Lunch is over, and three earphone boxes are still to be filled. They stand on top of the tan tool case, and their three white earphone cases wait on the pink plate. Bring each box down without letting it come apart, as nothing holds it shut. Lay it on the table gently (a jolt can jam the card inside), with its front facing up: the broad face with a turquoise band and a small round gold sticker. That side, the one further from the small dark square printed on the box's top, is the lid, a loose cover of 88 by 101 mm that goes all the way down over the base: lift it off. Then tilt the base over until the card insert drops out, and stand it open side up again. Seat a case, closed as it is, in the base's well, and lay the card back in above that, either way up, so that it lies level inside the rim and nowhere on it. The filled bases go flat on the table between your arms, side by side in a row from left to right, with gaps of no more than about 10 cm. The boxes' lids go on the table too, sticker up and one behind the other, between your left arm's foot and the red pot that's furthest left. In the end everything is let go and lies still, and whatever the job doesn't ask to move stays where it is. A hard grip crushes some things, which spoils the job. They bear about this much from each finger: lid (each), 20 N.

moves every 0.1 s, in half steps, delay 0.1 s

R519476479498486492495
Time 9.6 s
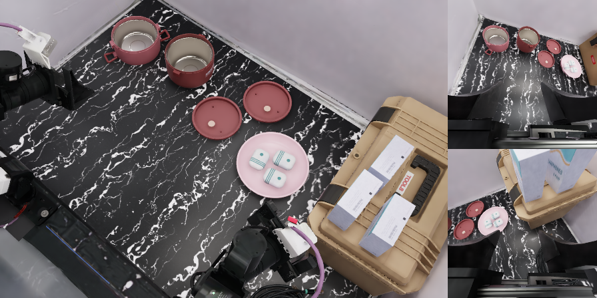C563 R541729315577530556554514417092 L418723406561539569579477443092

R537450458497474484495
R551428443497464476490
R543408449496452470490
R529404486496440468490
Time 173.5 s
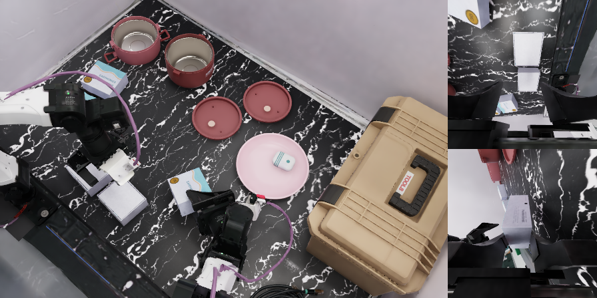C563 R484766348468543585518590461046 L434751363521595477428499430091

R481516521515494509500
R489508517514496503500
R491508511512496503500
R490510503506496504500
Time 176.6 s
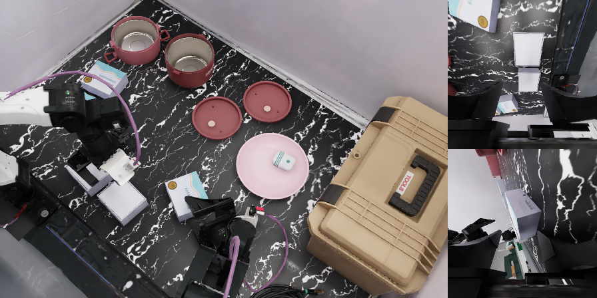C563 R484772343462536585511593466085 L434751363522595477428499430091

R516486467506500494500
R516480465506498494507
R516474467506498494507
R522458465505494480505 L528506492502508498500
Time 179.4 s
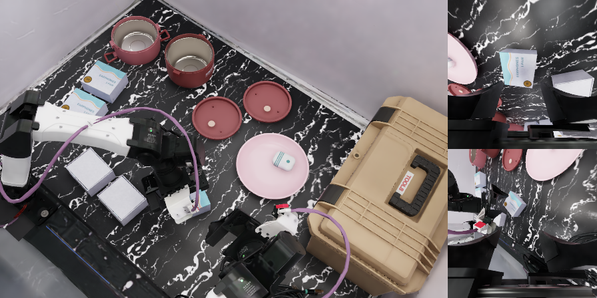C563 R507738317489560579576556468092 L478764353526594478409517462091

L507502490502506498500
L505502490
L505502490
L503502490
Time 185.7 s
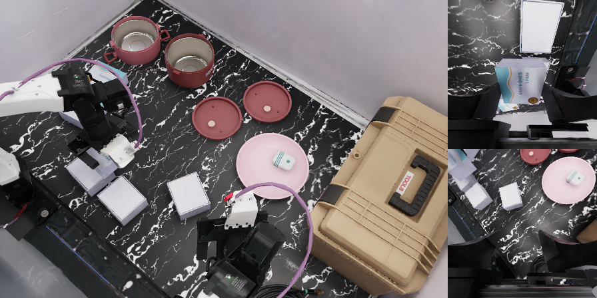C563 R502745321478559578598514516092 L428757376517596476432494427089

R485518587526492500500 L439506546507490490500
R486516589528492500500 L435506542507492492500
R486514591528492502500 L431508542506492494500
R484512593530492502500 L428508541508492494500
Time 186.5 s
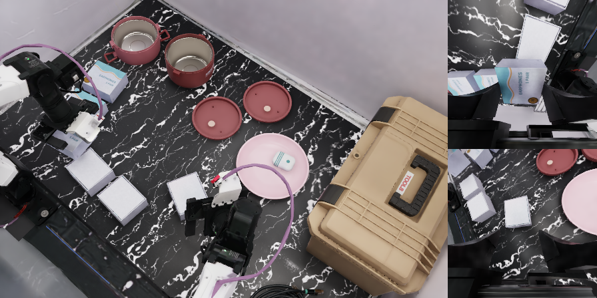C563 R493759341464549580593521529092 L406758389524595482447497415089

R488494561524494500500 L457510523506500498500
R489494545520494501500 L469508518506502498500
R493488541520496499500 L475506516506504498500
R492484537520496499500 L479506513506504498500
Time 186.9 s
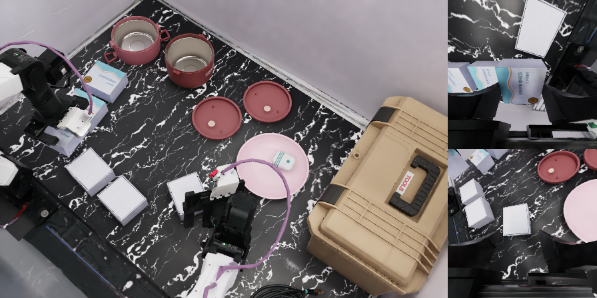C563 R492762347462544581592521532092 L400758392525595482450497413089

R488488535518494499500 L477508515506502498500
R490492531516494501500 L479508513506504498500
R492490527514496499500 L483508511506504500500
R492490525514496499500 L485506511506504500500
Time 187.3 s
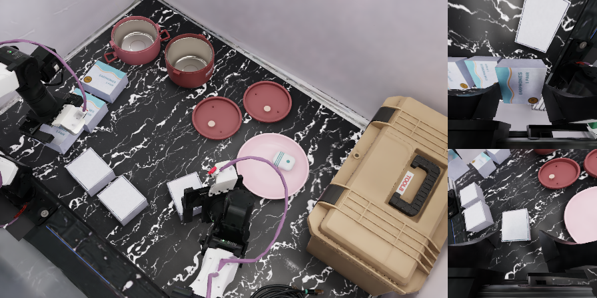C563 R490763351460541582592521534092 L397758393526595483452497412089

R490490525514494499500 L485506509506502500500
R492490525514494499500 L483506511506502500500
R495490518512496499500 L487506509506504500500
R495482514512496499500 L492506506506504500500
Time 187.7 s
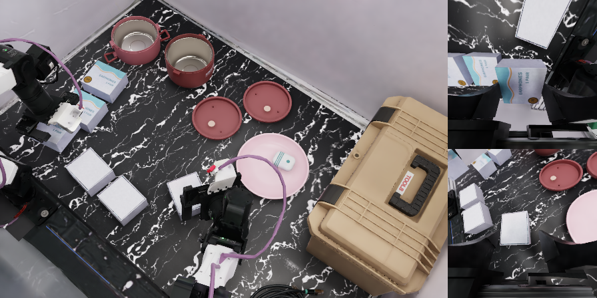C563 R489764353459539582591521535092 L394758395526595484453498412089

R495478512512496499500 L496506504506506500500
R497480510512496499500 L498506502504504500500
R497482510510496497500 L498506502504504500500
R497484508510496497500 L498506502
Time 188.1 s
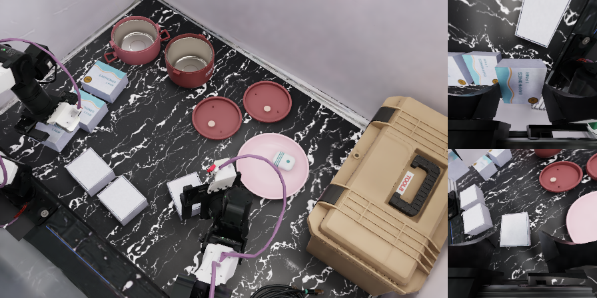C563 R489764354459538583591521536092 L394759395526595484453498412089

R497488508508498498500 L498506504
R498490506506498498500 L500504506
R498494504 L501502508
L501500510
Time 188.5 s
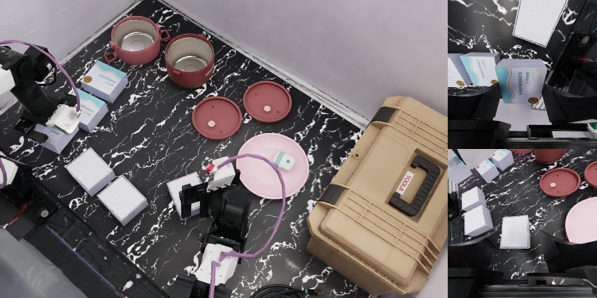C563 R489762355458535584591519538092 L393759394526595483451498413089

L501500508
L500500506
hold
hold
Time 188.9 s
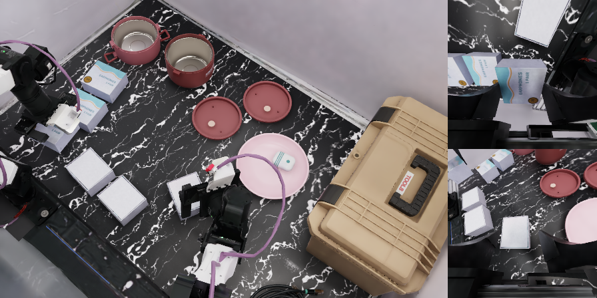C563 R489762355458535584591519538092 L394759395527595484451500413089

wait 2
R500510494 L498510500
R497520490 L498520500
R493528486 L498530500
R491534485 L498534500
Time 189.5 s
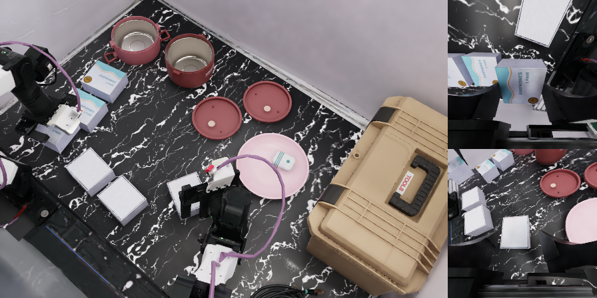C563 R488763354458535584591519538092 L394761395527595484451499413089

R487530489 L500540504
R490522493 L500544504
R490518495 L500548506
R492520495502506500500 L501550508
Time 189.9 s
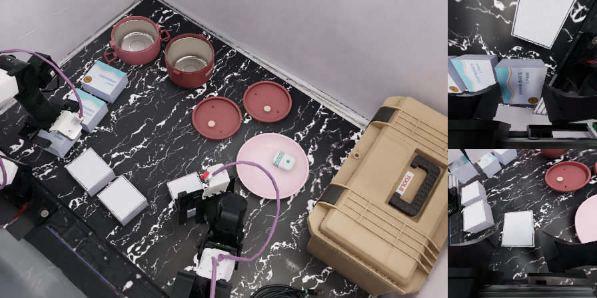C563 R486767352456535582590519540092 L393767394527595484451499413089

R492522495502508500500 L501548510
R492522495500508500500 L501548510
R492520497500508500500 L503540510
R494518498500506500500 L502534508
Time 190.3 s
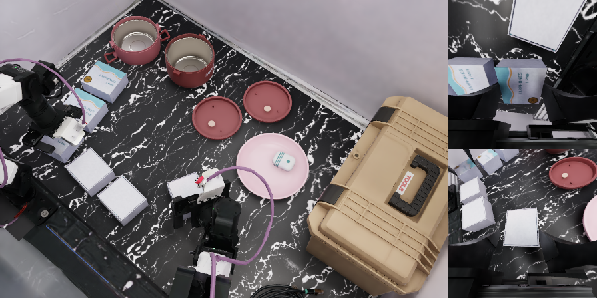C563 R483770351456535583590518540092 L393774394527595484451499413089

R494524496500506502500 L501522508
R496530494498506502500 L500512506
R500532494501506492500 L500508504
R502530498507506484500 L498508500
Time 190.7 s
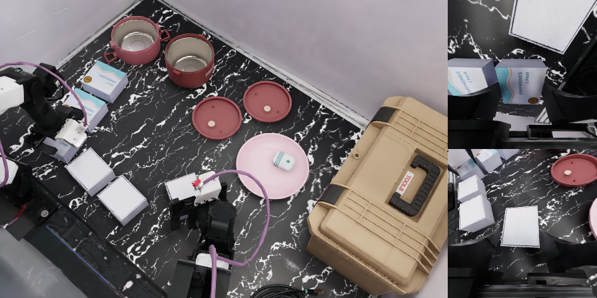C563 R481773350457535583590518539092 L394776395527595486451501413088

R506526500512506475500 L498508498498500502514
R508528501516504469500 L496508496
R512518503512504475500 L496506496
R514506505511506481500 L498504498
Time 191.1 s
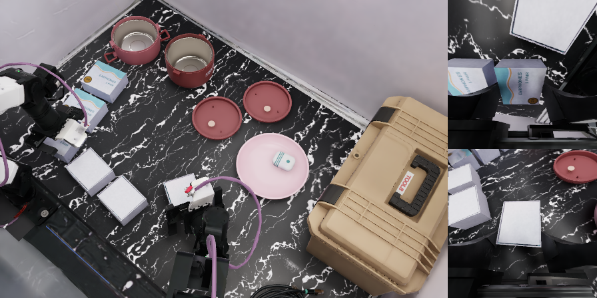C563 R480778349460536584591509540092 L394777395527595486451501413091

R514496507509506487500 L498490500
R512496503505506492500 L500478500
R510500501504504494495 L500468500
R510502499502504496495 L500456500
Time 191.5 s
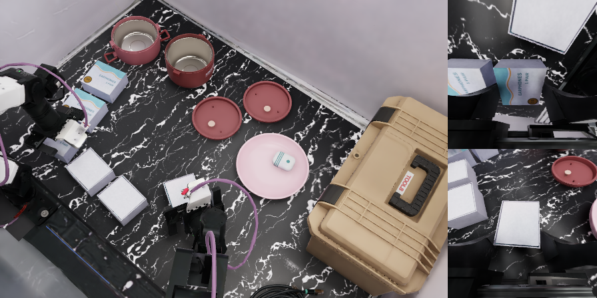C563 R481778350462536585592503540091 L394777395526595485451500413091

R508500499502504496490 L500438502
R506500500502502498490 L500424500
R504500500500502498490 L500406496
R504500500500502498490 L498396492
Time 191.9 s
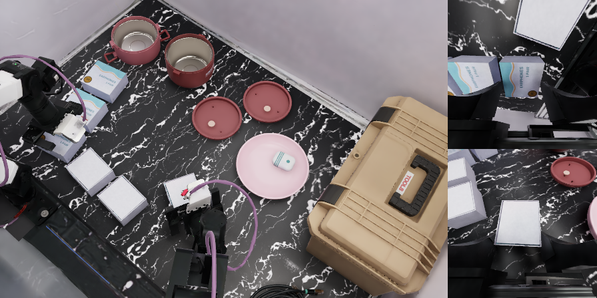C563 R481778350462535586592502539084 L394770396527595486451500413091

R502500500500502500495 L495420488
R502482502500502500495 L493450482
R500464504500502500495 L493478478494500502500
R483452517502498508505 L495486482
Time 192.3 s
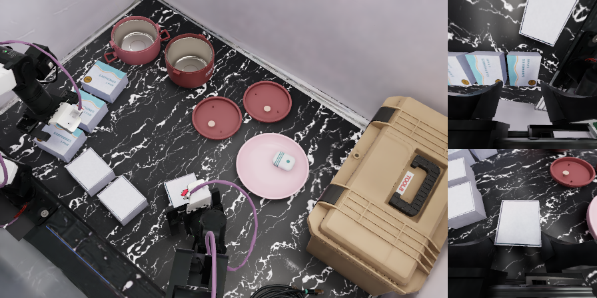C563 R482778350464536586592501538084 L394760397527595486451501413091

R464444532505494516500 L497486490
R447448547505490524500 L498486494
R438446558506490530500 L500486496
R436446560506492534500 L500488500
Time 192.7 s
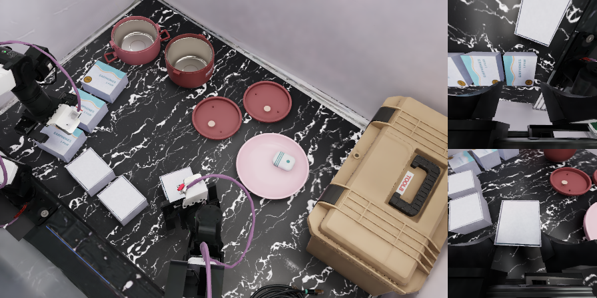C563 R478772353461533586592504540084 L393760395526595484451499413091

R436444562508492534500 L502492502
R440438562512492533500
R446436562514494531500
R453438555516494527500
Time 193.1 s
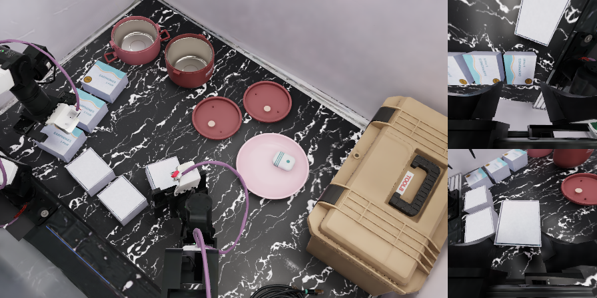C563 R469769359454528584589515543084 L393759395526595485451500413091

R467446542513496521500
R470448538513496519500
R474450536513496517500
R472452536511496515500
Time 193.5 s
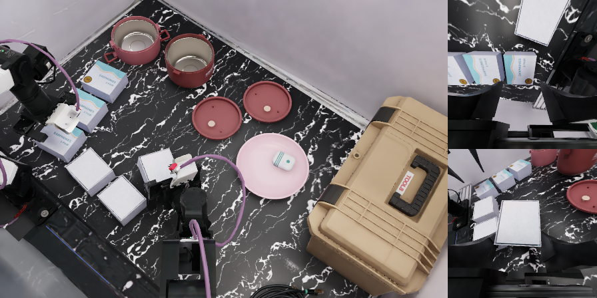C563 R465766363451522584587521545084 L393759395526595485451500413091

R474454534511496515500
R476454532511496513500
R478458531511496513500
R478458531511496513500
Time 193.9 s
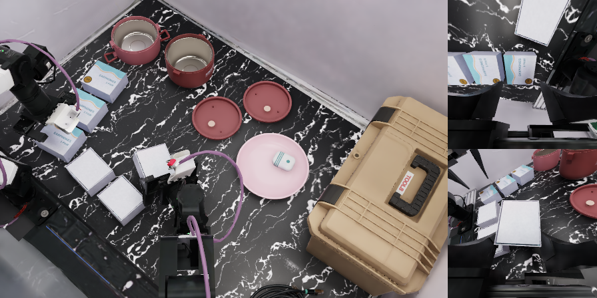C563 R462764365450519584586524546084 L393758395526595485451500413091

R480460529511496511500
R484460525491502543500
R487462523470510572500
R489466521452514599500
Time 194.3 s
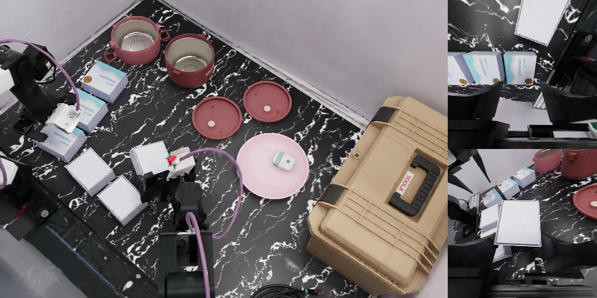C563 R460763367449517584584532544084 L393758395526595485451500413091

R491468519443518612500
R495466518439520618500
R495462516438520622500
R495458518440520624500
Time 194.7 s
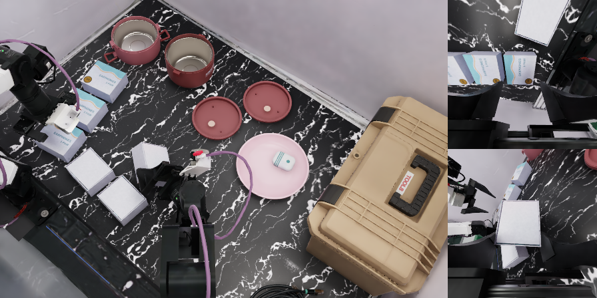C563 R459765367451519585562576518084 L393758395526595485451500413091

R497456518438520626500
R497456518438520626500
R497456516438520626500
R499458516458514593500
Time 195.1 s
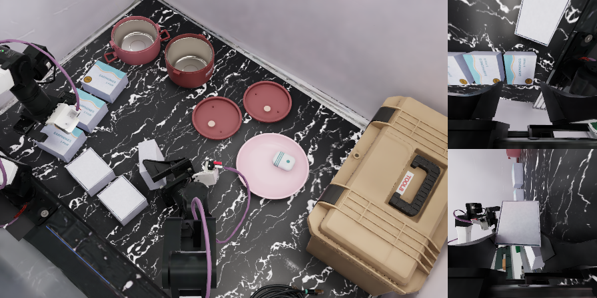C563 R459764367453521585512598482084 L393758395526595485451500413091

R499464512476508562500
R499468510492502535500
R499472508499498520500
R499476508503498514500
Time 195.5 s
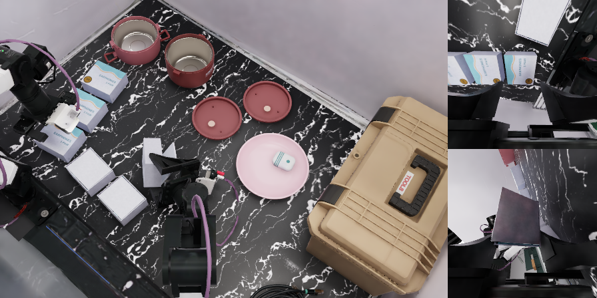C563 R459762368453521586483593468084 L393758395527595485451500413091

R498480506503496510500
R498482506504496508500
R498486506504496504500
R501488508
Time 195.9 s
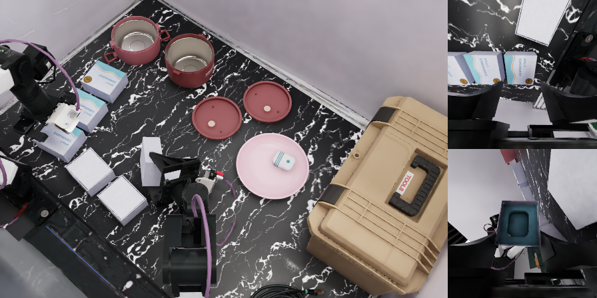C563 R458760368451519585478592467084 L394758395527595485451500413091

R500492506
R502496504
hold
hold
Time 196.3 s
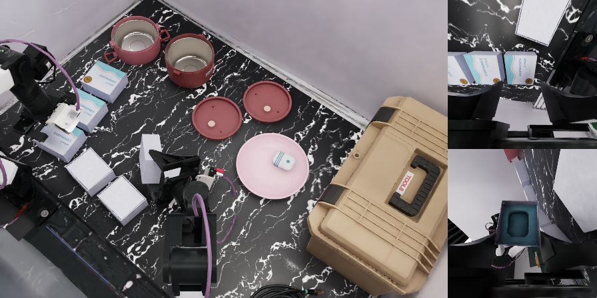C563 R458759369450517585478592469084 L394758395527595485451500413091

hold
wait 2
R500502500524494460500
R500504500549488421500
R500502500571482387500
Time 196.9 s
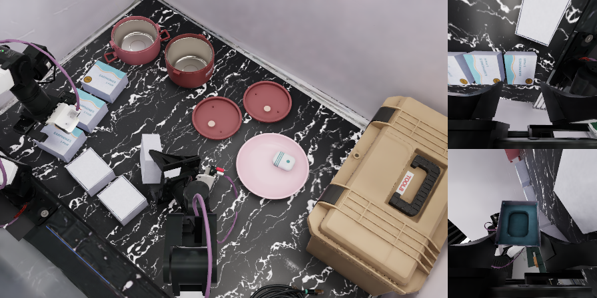C563 R458759369450516585484595473084 L394758395527595485451500413091

R500498498582480369500
R500492498589478360500
R500486498593476354500
R502492474577474379500
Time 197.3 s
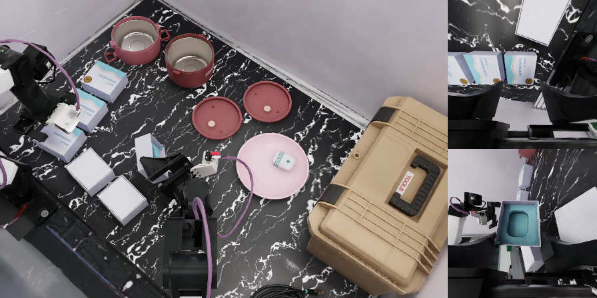C563 R459760369450514585540591509084 L393758395527595485451500413091

R507500447556472406500
R507506423538468428500
R504520404522466440500
R510526401517466445500
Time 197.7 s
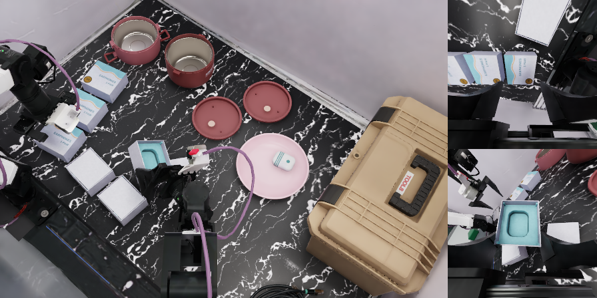C563 R460757364444512582571558540084 L393758395527595485451500413091

R508528397515466449500
R505532393513464451500
R503536392509464451500
R503540392507464451500
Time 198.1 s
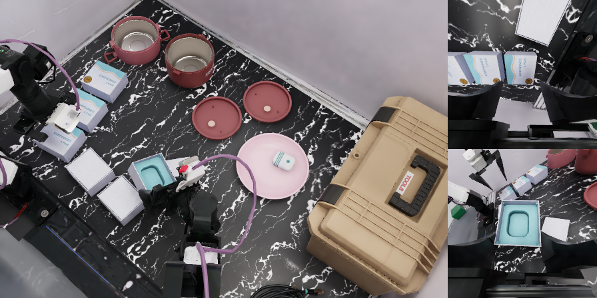C563 R463757353437516576575534556084 L393758395527595485451500413091

R503544390507464453500
R505552387503464456500
R503562388499466458500
R500576402494470466500
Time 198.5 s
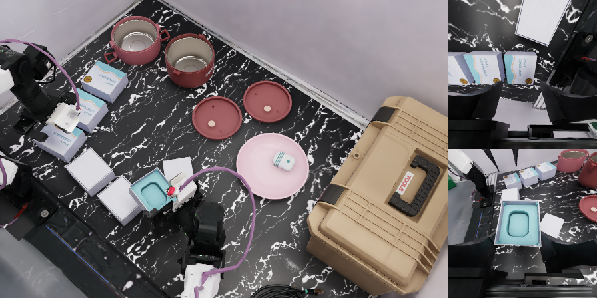C563 R465756342431523569572509569084 L393758395527595485451500413091

R495590416490474475500
R492606434487482485500
R491612448486488493500
R492600460488492499500
